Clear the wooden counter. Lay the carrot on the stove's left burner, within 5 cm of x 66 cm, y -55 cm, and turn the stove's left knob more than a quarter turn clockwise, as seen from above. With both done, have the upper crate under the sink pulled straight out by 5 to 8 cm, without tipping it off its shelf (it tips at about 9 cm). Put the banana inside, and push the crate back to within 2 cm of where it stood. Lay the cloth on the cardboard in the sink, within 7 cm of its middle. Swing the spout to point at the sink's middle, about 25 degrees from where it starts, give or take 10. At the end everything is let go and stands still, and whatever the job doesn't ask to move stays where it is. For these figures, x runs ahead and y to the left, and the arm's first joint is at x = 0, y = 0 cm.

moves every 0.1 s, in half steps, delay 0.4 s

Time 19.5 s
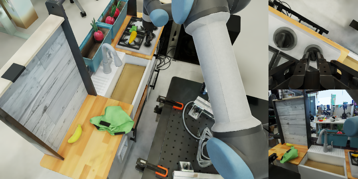C557 R518704471500600500509500400016

R500500500500582500500
R500500500500536500500
hold
hold
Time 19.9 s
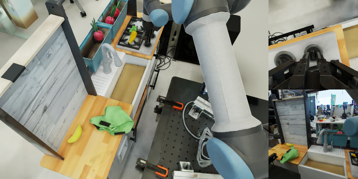C557 R518704471500600500435500424016

R504470495
R509440492
R534408479493502508540
R558398471490504515540
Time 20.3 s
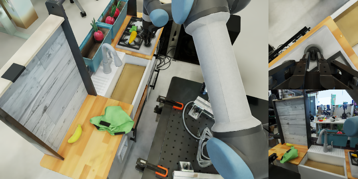C557 R518704471500600500418500443016

R581398456486504519540
R589404453486504519540
R593410449483504520540
R593412449484506521530
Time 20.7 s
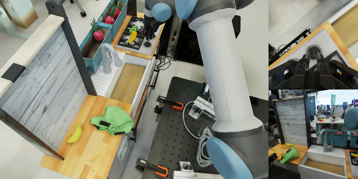C557 R522694468498600498417497444023

R593412449486506519517
R593412449486506519500
R560440468489504512500
R526470486495502506500
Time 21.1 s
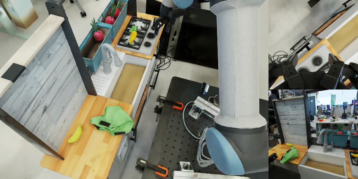C557 R537678460486598488417482447074

R500494500
R498494499
R500494500
R500494500
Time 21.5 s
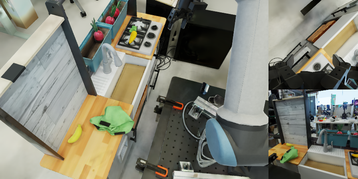C557 R551666452476595481418469452085

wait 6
R497512500500502500500
R490548502497510503500
R480602501495520506500
R470658495489530512500
R463700481485540514500
R456732462480548517500
